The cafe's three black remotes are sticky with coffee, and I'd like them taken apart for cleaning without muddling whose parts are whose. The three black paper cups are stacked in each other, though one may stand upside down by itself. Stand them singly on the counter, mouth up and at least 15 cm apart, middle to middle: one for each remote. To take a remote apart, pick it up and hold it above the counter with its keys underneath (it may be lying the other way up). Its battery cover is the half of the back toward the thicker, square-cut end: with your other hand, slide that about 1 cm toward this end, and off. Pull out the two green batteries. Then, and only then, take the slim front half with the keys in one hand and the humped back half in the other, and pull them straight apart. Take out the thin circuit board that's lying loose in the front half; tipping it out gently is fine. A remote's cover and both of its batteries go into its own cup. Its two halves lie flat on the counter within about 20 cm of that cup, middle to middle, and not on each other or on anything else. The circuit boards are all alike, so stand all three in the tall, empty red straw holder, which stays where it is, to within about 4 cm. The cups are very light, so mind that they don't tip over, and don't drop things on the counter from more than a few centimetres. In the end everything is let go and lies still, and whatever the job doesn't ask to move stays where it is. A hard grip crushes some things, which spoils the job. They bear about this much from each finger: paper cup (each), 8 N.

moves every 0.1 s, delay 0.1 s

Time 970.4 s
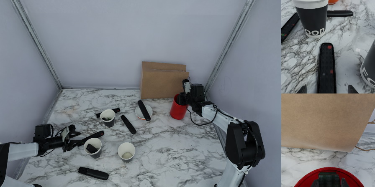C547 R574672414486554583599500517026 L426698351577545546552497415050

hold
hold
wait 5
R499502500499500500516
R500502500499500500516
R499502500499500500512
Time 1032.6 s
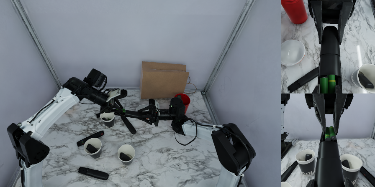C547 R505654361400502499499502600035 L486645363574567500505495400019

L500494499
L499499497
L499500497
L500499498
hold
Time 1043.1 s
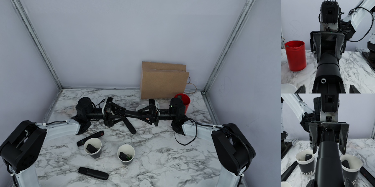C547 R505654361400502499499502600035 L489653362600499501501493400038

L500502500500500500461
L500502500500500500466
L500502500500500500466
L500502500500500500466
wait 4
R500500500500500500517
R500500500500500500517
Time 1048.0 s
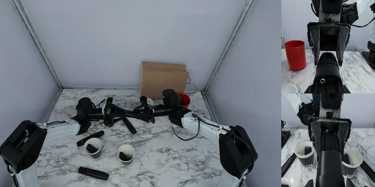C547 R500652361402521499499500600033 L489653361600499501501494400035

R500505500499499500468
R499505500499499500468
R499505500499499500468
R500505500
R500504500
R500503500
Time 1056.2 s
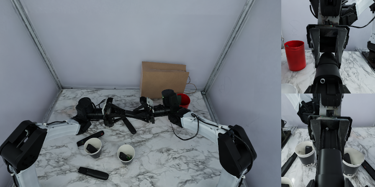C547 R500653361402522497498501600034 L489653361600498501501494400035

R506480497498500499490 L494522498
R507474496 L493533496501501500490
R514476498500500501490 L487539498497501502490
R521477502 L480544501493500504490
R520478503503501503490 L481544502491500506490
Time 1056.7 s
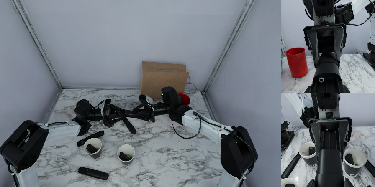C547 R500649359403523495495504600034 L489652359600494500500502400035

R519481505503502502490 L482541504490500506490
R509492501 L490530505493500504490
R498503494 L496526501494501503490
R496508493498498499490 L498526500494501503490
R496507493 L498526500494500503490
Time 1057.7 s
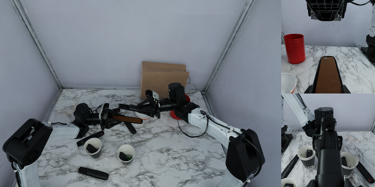C547 R505643361402520498498500600034 L484663360600499501500493400035

R501506500
R500503500
hold
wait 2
R515507495499498497490 L495500500499500501490
R530515488498497495490 L489502500497500502490
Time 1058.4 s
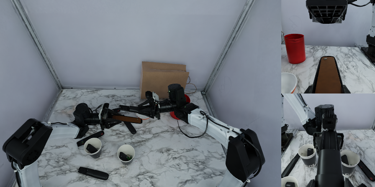C547 R506645360402522497497502600034 L484663361600499500500493400035

R549523471498496490507 L500509496491502506490
R563523457498497488500 L513515490484504510490
R564519444500497487500 L536518477478509514490
R559517437501496487500 L554517468475513517490
R548523433501496487500 L569515461473516518490
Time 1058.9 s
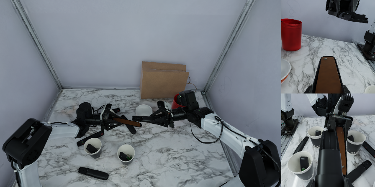C547 R527651345406535496496501600034 L492668356599510491494471404035

R543531435500497486500 L574520460471517521490
R533539439500500485500 L571532463469515523490
R525541444501503484500 L567540465468515524490
R506542450503504485500 L560541466469513523490
R490542454503504487500 L555537468471513521490
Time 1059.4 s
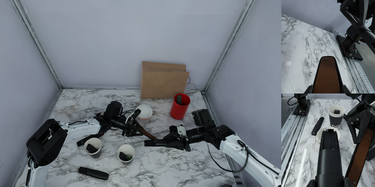C547 R537662322412547496494498600034 L518676345591523467484444419035

R474541466502505489500 L547535470473513519490
R465539480501507490500 L542533472474513517490
R453538492501508490500 L530535477471510517490
R444540498501508490500 L520536480468506519490
R441542504501507491500 L509535484461499523490
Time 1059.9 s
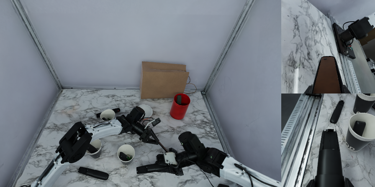C547 R523678303420559490485497599034 L535692340582528450491421440035

R441541509502506492500 L505530487456493526490
R451541515504505496500 L503519488454490528490
R457539517505504500500 L503510489454490528490
R472535518505504503500 L502508489461492524490
R486533515504504504500 L502508489468494519490
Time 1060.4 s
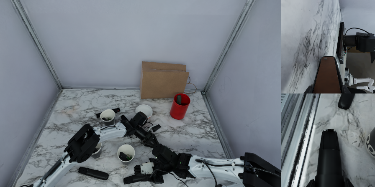C547 R509701302429570488484501599034 L535702339580529448525404486035

R499531510502504501500 L502506489478497512490
R509532506500504498500 L502505490486500507490
R509524506499504496500 L502503489492502504490
R508518506499504496500 L501503489495503502490
R506512506499503497500 L502502489496503501490
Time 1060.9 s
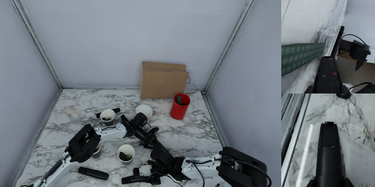C547 R509709302428569489484500599034 L535703339580528447534406502035

R505510506499503497500 L502502490496503501490
R505510506499503497500 L501502491497503501490
R505510505499503497500 L501501493
R504509504499503497500 L502501494
R504506503499502497500 L501500496
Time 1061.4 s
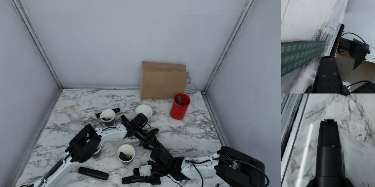C547 R510710303428569489485500599034 L535703337579527445535406505035

R503504503500502498500 L501500498
R503503502
R502502500 L500500502
L500500502
L500500502
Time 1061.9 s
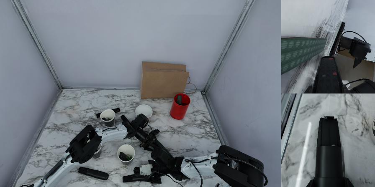C547 R511711304429570491487500599034 L535704336578527444536407505035

L500500502
L500500502
L500500502
L500500502
L500500502
R500500499500500500516 L498490500509502495490
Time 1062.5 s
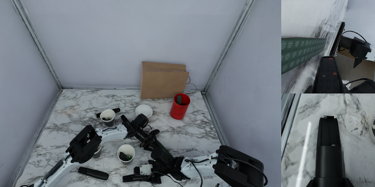C547 R511711304429570491488500599034 L535704336578527444535406505035

R500500499500500500516 L496480498517505490490
R499499499500499500512 L493471497523508490490
R497497499 L491463497526509492490
R497497499 L488458499528510495507
R498498499 L484455500529510497500
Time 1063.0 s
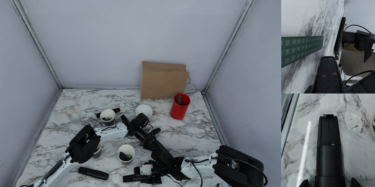C547 R511712304430571491488501599049 L534701335576532443527405482035

R506491496498498498500 L478452504534512496500
R514485493496498495500 L472452506537514495500
R518471494496499495500 L465451513545517493500
R517459499498500497500 L460448521551518491500
R519464507497505494500 L454448529555518490500
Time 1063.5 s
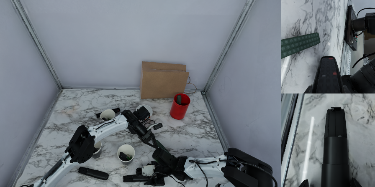C547 R517706302435575489489505599049 L527691339567555451512426434035

R523477511496509489500 L453448534558517489500
R537492516492516479500 L453456533556516490500
R548499519489521471500 L455467531554515491500
R551494529488526468500 L465482529549513491500
R550488534488528467500 L473492529546511491500
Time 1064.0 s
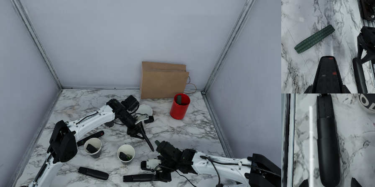C547 R527702307451587492507513599049 L511681347565571473493470405035

R546488541488530466500 L485511523537508491500
R545493542486530464500 L494524518530507491500
R538496541486528465500 L485536515520504492500
R533495540487526468500 L473543515512502493500
R526493536489524471500 L462547513506499498500
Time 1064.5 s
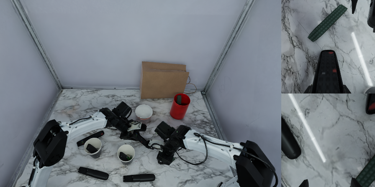C547 R537697326483598491546516588049 L504695349568572486481499402036

R523492534490523473500 L460547512502498500500
R519492530490521475500 L468536508500498501500
R516493528490520476500 L475530504499498501500
R514494524491518478500 L484521501
R513494522492517479500 L489514499
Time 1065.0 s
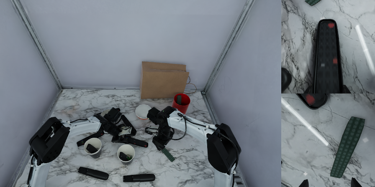C547 R538696340505598483568509573049 L492709352566574489483500401036

R511494519493514482500 L492509498497499500500
R510494517494513485500 L493507498497499500500
R508496515496510489500 L493507498497498500500
R506497513497508492500 L493507498497498500500
R507497508498505494500 L494506498497498501500
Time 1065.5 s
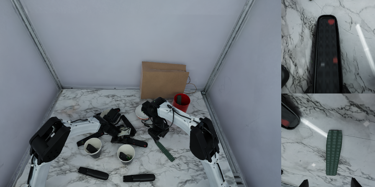C547 R536696349515596478577503564049 L491710352567574489483501401036

R509497505498504495500 L496504498497499501500
R511498501498503495500 L498502499
R510498502499503496500 L498501498
R509499503499503496500 L499501499
R509499503499502497500 L499501498
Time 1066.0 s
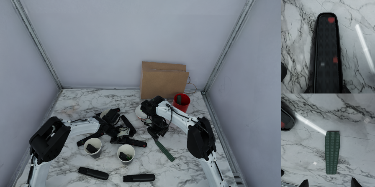C547 R536695349516596477578502562049 L491711352567573489483500401036

R508499503499502497500
R506499501
R503499501
hold
hold
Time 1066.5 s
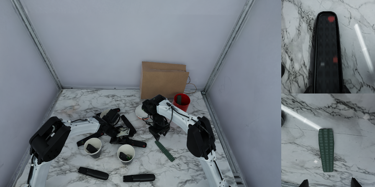C547 R538695350518595476580500561049 L490711351566574488484498401036

hold
hold
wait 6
R493516503502499502500 L501499501500500500515
R488532507504498504500 L501499501500500500515
R488544505503497503500 L501498501501500499512
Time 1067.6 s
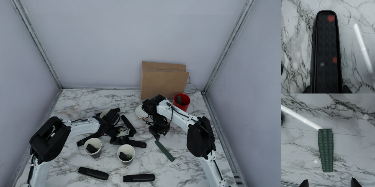C547 R537698351517596478579500561049 L490712351566574487484497401049

R492551501501497501500 L502498503
R496545499 L502498503
R499536498500498500500 L502498503
R500525498 L496488500500500501500
R501519497499499500500 L490479497498500502500
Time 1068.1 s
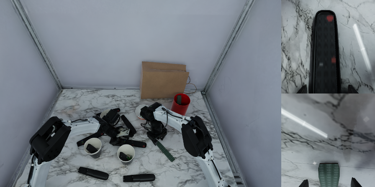C547 R536711350518596477579500562049 L490712351566574487484497401050

R502514496 L489464501500500501500
R502511496 L489449506503500498500
R502509495 L493451507505500497500
R502507495 L498457507506501496500
R502507495 L500470502505502497500
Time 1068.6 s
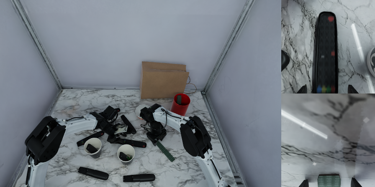C547 R536712350518596477579500562049 L487703352565575487486495401050

R502507495 L500481499503503498500
R502507495 L499484499503502498500
R502507496 L500483500504502497500
R503507496 L501483501504502497500
R503507496 L501485501504502497500
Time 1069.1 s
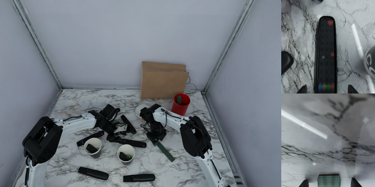C547 R536712350518596478578500562049 L487701352565575487485496401050

R502507496 L501490501502501498500
R503507496 L501497500
R503507496
R502507496 L500502500
R502507496
R502507496
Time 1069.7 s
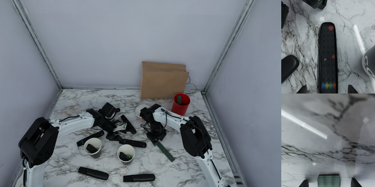C547 R536712350518596478578500562049 L487698352566574488484498401050

R502507496 L501502500
R502507496 L501502500
R502507496 L501502500
R503507496 L500503499
R503507496 L500503499
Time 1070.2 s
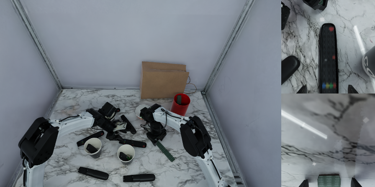C547 R536712350518596478578500562049 L487698352567574488484499401050

R502507496 L500504499
R502507496499499499473 L500503499
R502507496499499500473 L500503499
R502507496499499500483 L500503499
R501507497 L500503499
R501507497 L500503499
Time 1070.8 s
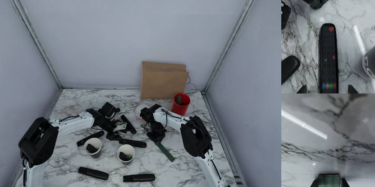C547 R537712350518596478578500562026 L487698352567574488484499401050

R501507497 L500503499
R501507497498499499507 L500503499
R502507497 L500503499
R501507497 L500503499
R501507497 L500503499
R502507497 L500502499
R502507497
R502507497
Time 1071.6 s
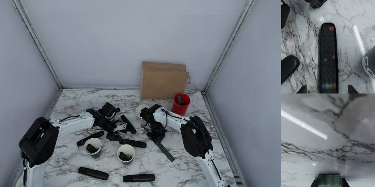C547 R537712350518596478578500562026 L487698352566574488484498401050

R501507497
R501507497
R501507497
R501507497
R502507497
R501507497
R503490498500500499500 L489487493497501502500
R505473498501501499500 L478474486494501504500
R509449511510504503500 L467449486494501504500
R513425523519507507500 L460422493
R518404539528509512500 L457401505504492497500
R523393548532511514500 L454397509507484496500
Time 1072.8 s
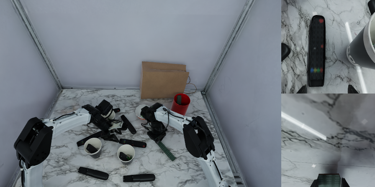C547 R537702353513598486579498561026 L478686351563576484487490401050

R528398554533512514500 L448408505505469498500
R528408557532512514500 L445420504503456499500
R527413560532512514500 L436433502502447501500
R526411562534511514500 L427444500501443502500
R526406566536510515500 L419457505502441501500
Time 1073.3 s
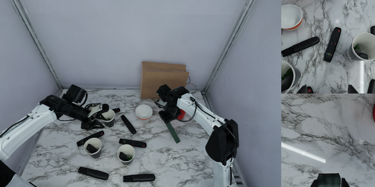C547 R548675372499599516589494545026 L458654350565573519531497405050

R528402568538510516500 L413467509503440501500
R531401571540509516500 L408489510503439500500
R532402572540509516500 L407502511504440500500
R534403575542508516500 L416519509505443500500
R534403579544508516500 L425526509506447500500
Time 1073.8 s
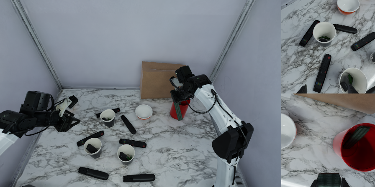C547 R563649399489583555596496526026 L425651348536574558587497451050

R533426575541507514500 L446528507505459501500
R532446571537507512500 L460525505504469502500
R521474549529504509500 L474510508506480502500
R512491530522503506500 L481500509507486502500
R503503514517501504500 L486491510508491502500
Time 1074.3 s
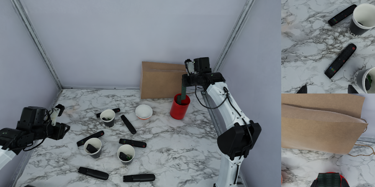C547 R573649417488568572599499517026 L416662347519576562597496475050

R500493506519500504500 L489489509508493502500
R501486503522500505500 L489490508507494502500
R501488503522500505500 L490491507507495503500
R501490504520500504500 L491493506506495502500
R500493506517500504500 L493496504504497502500
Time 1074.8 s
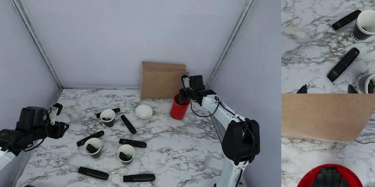C547 R574672412488569571598499517026 L414660348516573567598498479050

R500485508516500504500 L496499503
R500478509515500503500 L498500501
R500473510514500503500
R501480504510500502500
R501481502508500502500
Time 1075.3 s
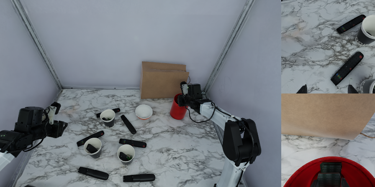C547 R573679412487564576598499517026 L413659349514571569598500481050

R502481502506500502500
R501482501505500502500
R502482501504500501500
R502482501504500501500
R502483501504500501500
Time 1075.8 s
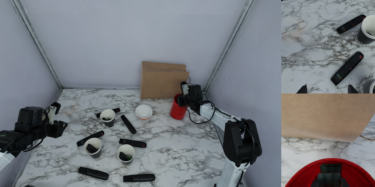C547 R573678412487563576598499517026 L413659349514571569598500481050

R502483501504500501500
R502483501504500501500
R502484502504500501500
R502485503504500501500
R501489503503500501500
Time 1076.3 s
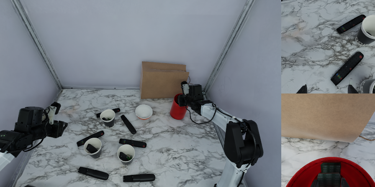C547 R574676412486562577598500518026 L413659349514571569598500481050

R500493504
R499496504
R499496503
R499496503
R499496503
R499496503
R499497503
R499497503
R499496503
R499497503
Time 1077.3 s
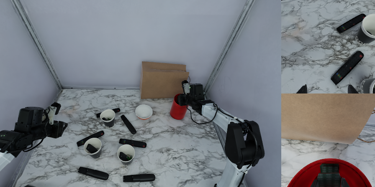C547 R574675412486561578598500518026 L413659349513572568598500481050

R499498502
hold
R500502500
R500502500
R500502500
R500502500
R500502500
R500502500
R500502500
R500502500
R500502500500500500516
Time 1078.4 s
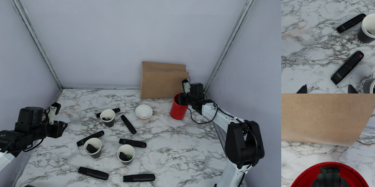C547 R574674413486560578598500518028 L413659349513572568598500481050

R500502500500500500516
R500502500500500500512
R500503500
R500503499
R500503499
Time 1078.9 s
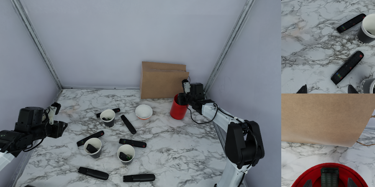C547 R574673413486560579598500518041 L413659349513572568598500481050

R501493492497500499500
R503483484495500499500
R505469473495500499500
R506453463498500499500
R506445462502500500500
R506448465504500500500
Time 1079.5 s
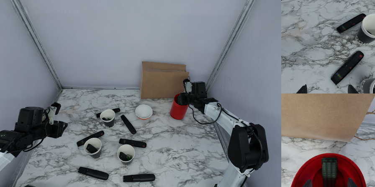C547 R575661405486560579598500518041 L413659349513572568598500481050

R504473474
R503499482497500499500
R502515488494500499500
R502518490493500499500
R502516490494500499500
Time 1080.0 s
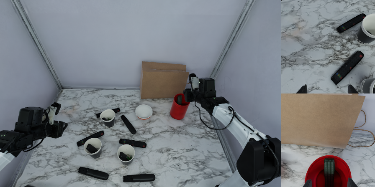C547 R576653402485556581598500518041 L413659349513572568598500481050

R501515491494500499500
R501513492495500499500
R501507494497500499500
R501502497
hold
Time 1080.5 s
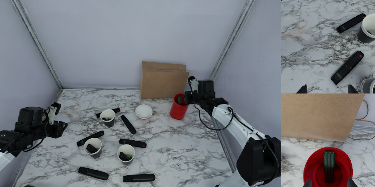C547 R576658400486561578598500518041 L413659349513572568598500481050

R500496500
R500496500
R500496500
R500495500
R500496500
R499497500
R499498501
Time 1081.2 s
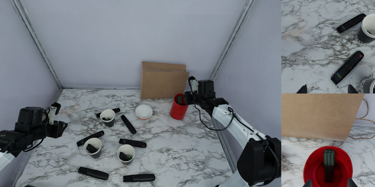C547 R576657400486561578598500518041 L413659349513572568598500481050

hold
hold
hold
hold
hold
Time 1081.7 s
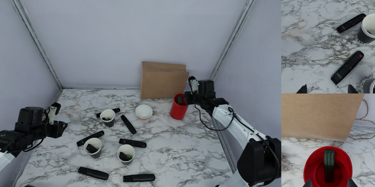C547 R576657400486561578598500518041 L413659349513572568598500481050

hold
hold
hold
hold
hold
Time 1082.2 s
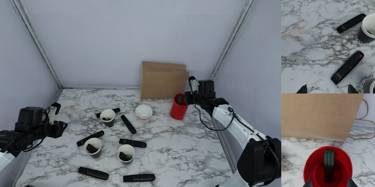C547 R576657400486561578598500518041 L413659349513572568598500481050

hold
hold
hold
